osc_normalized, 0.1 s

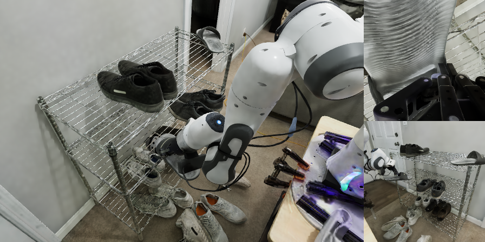R 580 276 -57, 55 8 -83, 33 89 30, 6. Camera 205 672 659, 43 -58 -69, -79 -62 2

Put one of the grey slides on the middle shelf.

[0.101, 0.127, -0.030, -0.006, -0.039, 0.147, 1.00]
